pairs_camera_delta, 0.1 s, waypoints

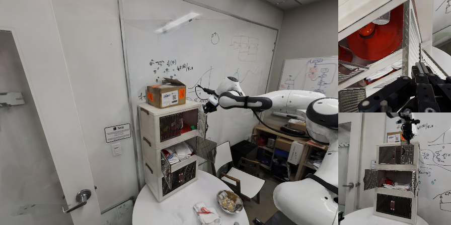R 278 10 1052, -33 62 71, 94 21 25, 0. Camera 1105, -2 -95 -31

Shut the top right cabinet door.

position x=-19 y=+7 z=-15 rotation rx=+0.9 ry=+2.4 rz=-0.3 grip=+1
